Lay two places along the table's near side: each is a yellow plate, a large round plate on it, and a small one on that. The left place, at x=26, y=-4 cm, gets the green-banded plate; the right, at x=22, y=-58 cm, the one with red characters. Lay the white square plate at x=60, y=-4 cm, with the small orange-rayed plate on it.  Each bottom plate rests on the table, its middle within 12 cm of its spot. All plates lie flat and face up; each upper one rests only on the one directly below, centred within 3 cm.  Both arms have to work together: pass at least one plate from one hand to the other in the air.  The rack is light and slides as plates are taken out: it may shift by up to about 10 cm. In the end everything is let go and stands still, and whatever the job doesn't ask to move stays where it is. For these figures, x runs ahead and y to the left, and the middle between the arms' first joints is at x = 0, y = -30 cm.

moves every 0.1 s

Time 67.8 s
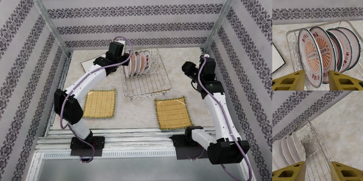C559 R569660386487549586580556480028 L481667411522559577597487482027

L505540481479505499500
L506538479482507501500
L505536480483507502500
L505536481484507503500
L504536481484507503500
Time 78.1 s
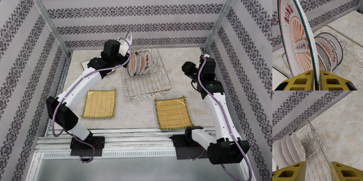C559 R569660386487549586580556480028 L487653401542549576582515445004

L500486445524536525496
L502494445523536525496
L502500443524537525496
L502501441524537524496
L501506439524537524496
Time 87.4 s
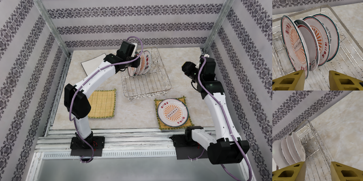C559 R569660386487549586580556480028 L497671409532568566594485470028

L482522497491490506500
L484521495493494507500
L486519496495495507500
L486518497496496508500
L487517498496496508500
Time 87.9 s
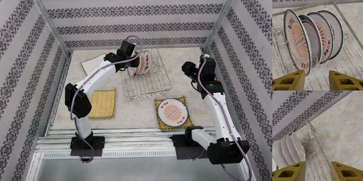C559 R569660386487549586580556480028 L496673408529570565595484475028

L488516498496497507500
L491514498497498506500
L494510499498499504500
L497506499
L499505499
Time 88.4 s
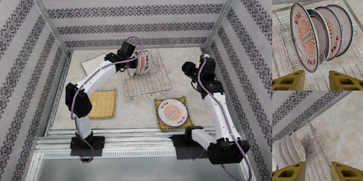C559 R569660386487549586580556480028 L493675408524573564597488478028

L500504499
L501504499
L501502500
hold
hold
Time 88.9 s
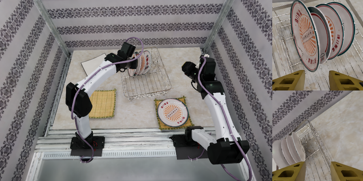C559 R569660386487549586580556480028 L493677408523574563597489478028

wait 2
L502502501
L503505503
L505512507501499499500
L507518511
L510522516502498498500
L512521521503498497500
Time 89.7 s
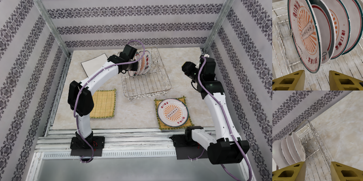C559 R569660386487549586580556480028 L494685409521576561597490479028

L512517524504498497500
L511513525505498496500
L509508523505498496494
L508502521506498496494
L507496517506499496500
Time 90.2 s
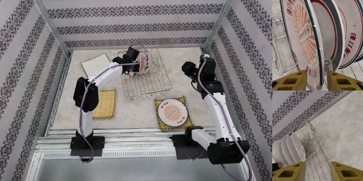C559 R569660386487549586580556480028 L496694415520577561597490480023

L507492515505499496500
L506490512505499496500
L506488511505499496500
L506486510505499496500
L506485510506500496500
L506485510505499496500
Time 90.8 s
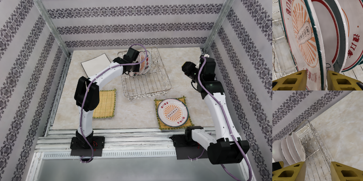C559 R569660386487549586580556480028 L496696416520577561597490480023

L506485509505500496500
L505486508505500496500
L504490506504500497500
L502493503
L501495501
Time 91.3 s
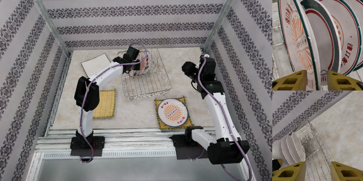C559 R569660386487549586580556480028 L498693418522573564597488480023

L500497500
L500497500
L500498500
L500498499
L500498499
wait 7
L500499499500500500478
L500499499500500500478
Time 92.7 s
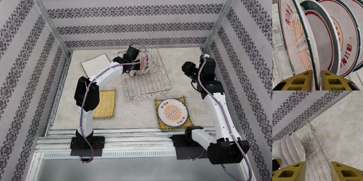C559 R569660386487549586580556480028 L498692418523573564597488480006

L500499499500500500492
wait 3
L498496499500500499497
L496493499501500498497
L494485498501500493497
L490477498502500489497
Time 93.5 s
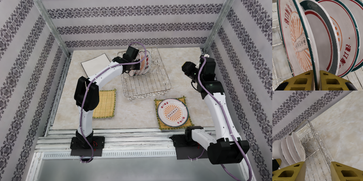C559 R569660386487549586580556480028 L498692418525573564597485479004

L488466497504500485497
L487455497506499482497
L491446498510499484497
L495440500513498486497
L501434501517499492497
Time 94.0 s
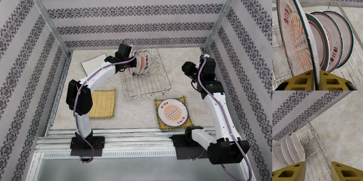C559 R569660386487549586580556480028 L495681416536566566593472478004

L505431501519500497497
L507430500522503506497
L506425499525506512497
L502433495528512519497
L499445491528517524497
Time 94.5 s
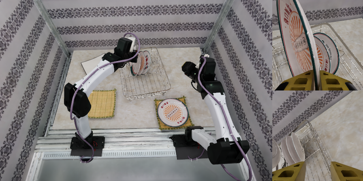C559 R569660386487549586580556480028 L497664416535556575593488466004

L497461486527523527497
L497473484527527528497
R492501496498499503500 L496483481526530529497
R485503493496497506500 L499485481527533528497
R468506485491494512500 L501483480528535526497
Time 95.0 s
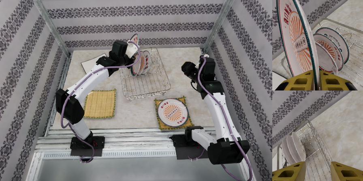C559 R568661386486549586579557480028 L492663408538555574573532439004

R452508476487490518500 L499481480529536525497
R434509466482486525505 L497480478530536524497
R425508460479484530505 L498482476530537524497
R420506457477484532506 L497486471530537524497
R421506456475484533500 L497490468529537524497
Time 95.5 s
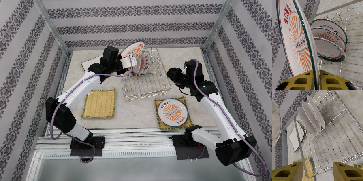C559 R542666374455557568565574481035 L487665398548555568526566429004

R431506461476487529500 L494497462529537524497
R440508467477489526500 L492501459528537524497
R456508476482492520500 L488509453526535522497
R467507483486495515500 L487514451524533520497
R480503490492497510500 L488518452520528516497
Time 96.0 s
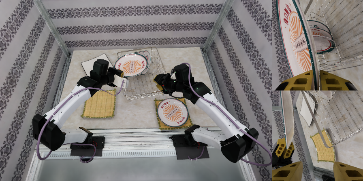C559 R524668364434556550548583471035 L478672380554557562476581447004

R487500494495498507500 L490519457516523512497
R492501496497498504500 L495514469512517506497
R494502496497498503500 L499511478508512502497
R494503496498498502500 L504503488505508499497
R494503497498498502500 L507497495504506497497
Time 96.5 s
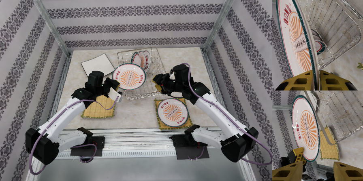C559 R522667364431554548545584469035 L474680370556558559459581459004

R495503497 L508493498503505495497
R497502498 L509493498503505495497
R498501499 L509493498502504495497
L509493498502504494497
L508493498502504495497
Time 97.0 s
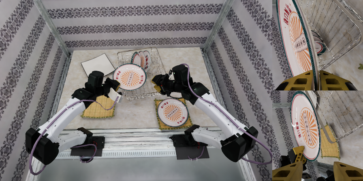C559 R521668363430554547544584468035 L474679370558557558458582460004

L506493499502503495497
L504494500502502497497
L502496501
hold
hold
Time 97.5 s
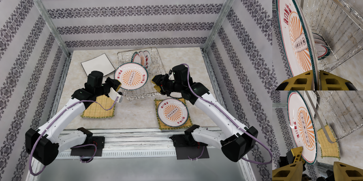C559 R521668363430554547544584468035 L476678369561554558460584464004

L499501501
L499502501
L499502501
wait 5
R498502501
R495503502
R490506505502500500500
R486509508
R483512512503503500500
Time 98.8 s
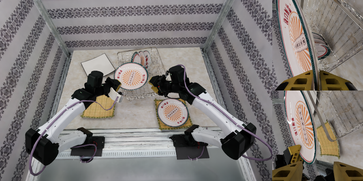C559 R517671363428554544545584470035 L476678369561554558460584464004

R481512517503504500500
R483511520504505500500
R485509521504505501500
R489506519504505501500
R491504516503504501500
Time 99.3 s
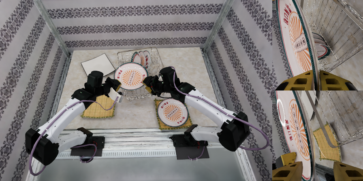C559 R509676367429554544546584470035 L476678369561554558460584464004

R494501513503504501500
R497500511502504501500
R500499508502504500500
R501499507502504500500
R502500506501503500500
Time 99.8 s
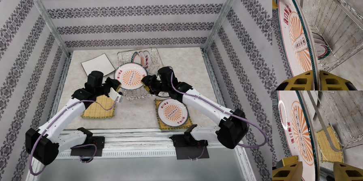C559 R507677369429553546545585471035 L476678370561554558460584463004

R502500505501503500500
R503501505501503499500
R503501505501503499500
R503501504
R502501503
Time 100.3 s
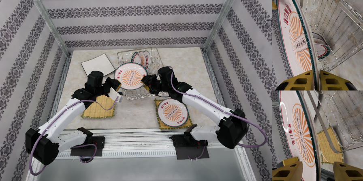C559 R508677370430553547544585471035 L476678370561554558460584463004

R502501502
hold
hold
hold
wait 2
R500500500500500500465
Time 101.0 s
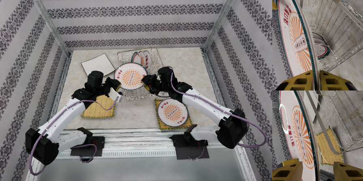C559 R508677370430553548544585471025 L476678370561554558460584463004

R500500500500500500465
R500500500500500500486
hold
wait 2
L500499500500500500520
L500499500500500500520
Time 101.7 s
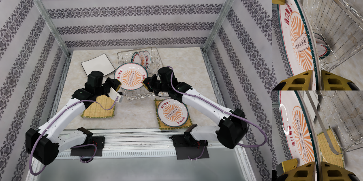C559 R508678370430554548544584470004 L476677370561554558460584464015

L499500499500500500515
R499494501 L499502498
R499494501 L499502498
R499494501 L499502498
R499494500 L497500496
R499494500 L494498494
R499495500 L488491488
R499494501 L483485482
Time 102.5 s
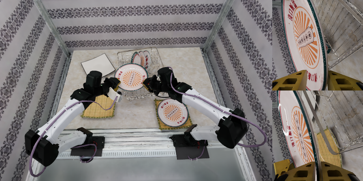C559 R508678370431554548546584470004 L474676369560553560461585463022

R492493499500501501497 L474473480500499500500
R485491497499502500497 L469464480500498499500
R468490492497504499497 L457456487503494498500
R454487489496506499497 L449458492503491498500
R440489485495508498497 L438470500503487498500
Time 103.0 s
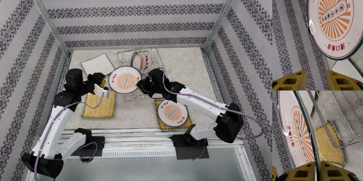C559 R497678365433559545550581470004 L454659369551545574472589465022

R433494484494511498497 L434478505504484497500
R432504485494513498497 L432490509506483496500
R435514486495515498497 L434494511508484494500
R443526489496515499497 L444497512509487495500
R447533491497514499497 L453500513509490495500
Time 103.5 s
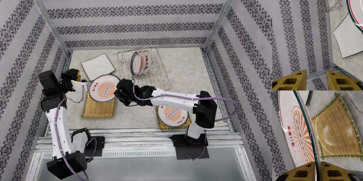C559 R466687354441568544556574462004 L419654374521534591491594467022

R452536493498512501497 L472499511508495497500
R452534495500511504497 L482498510507498497500
R458530498501510507497 L495500507504501498500
R463527500502509508497 L500501504502503498500
R473521503503508509497 L504503502500503498500
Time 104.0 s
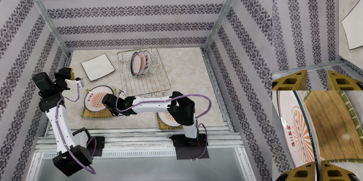C559 R454705350446571544558570458004 L414653376517528594492596473022

R479517505503507509497 L504505501499503498500
R485509506503506509497 L504506501498503498500
R491509505502506507497 L504506501498503498500
R496510503502505504497 L504506501498502498500
R499511502501505502497 L503505500
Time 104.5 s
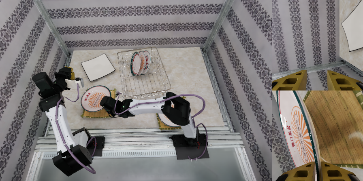C559 R450707351442567546553574459004 L414653376519528594493596473022

R501510501501505501497 L502504500
R501509501500505501497 L502502500
R501509501500505501497 L502502500
R501509501500505501497 L501502500
R501508501500504501497
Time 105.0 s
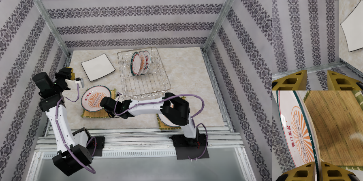C559 R450709351443566548551575458004 L414654376520528594493596473022

R502506500
R501502501
hold
R499498501
hold
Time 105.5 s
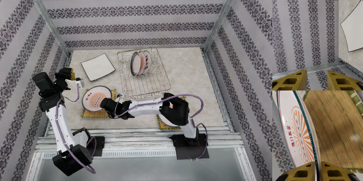C559 R450710351443566549549575457004 L414654376520528594493596473022

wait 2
R500503499
R501507499
R502515499
R503523499499499500497
R502528499
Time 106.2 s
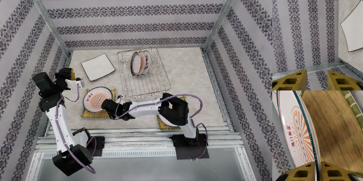C559 R451714351443566549550575456004 L414654376520528594493596473022

R501529499499498500497
R499522500
R498516500499498502497
R497507500499498502497
R497504500498498501497
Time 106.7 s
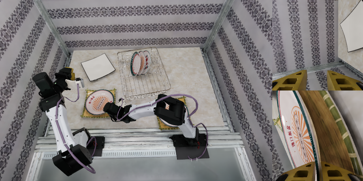C559 R452722351444566549550575456004 L414654376520528594494596472022

R498502500497498499514
R499501500495498497510
R501499498494498496511
R503497495493498495500
R509497489493498494500
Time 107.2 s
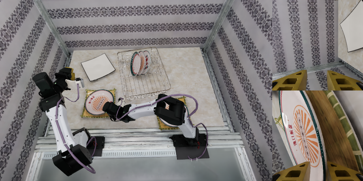C559 R451721351444567549550574456017 L414654376520528594494596472022

R516495485493498493500
R523487481493498493500
R527476476494497495500
R533462480495497493500
R536455488497497490500
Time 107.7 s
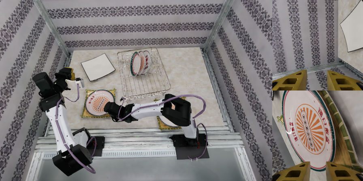C559 R456711347445569547551573454017 L414654376520528594494596472022

R542450506499497484500
R546446520502497478500
R551444538505496472500
R560446550507495467500
R569462557509494461508
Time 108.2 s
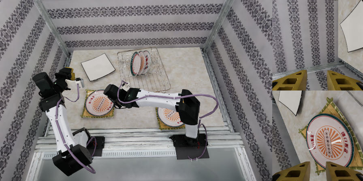C559 R464689361455572553561568460019 L414654376520528594494596472022

R575477558509493457507
R578497560509493453507
R577511563509492450500
R573521563508492449500
R570521563507492450500
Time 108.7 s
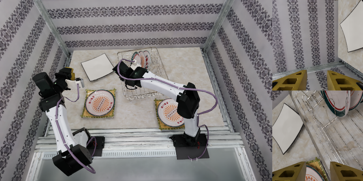C559 R489683393489573568588539472027 L414654376520528594494596472022

R560514555506492456500
R553507548505493462500
R539503533503493470500
R528502524502494477500
R517501513500495484500
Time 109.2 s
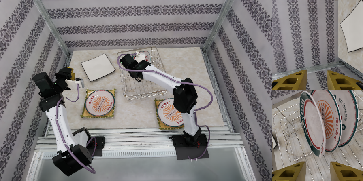C559 R501684406506568573597515479027 L414654376520528594494596472022

R512502506499497489500
R510504503497498492500
R510505501496499493500
R510506501496499494500
R510506500496500494500
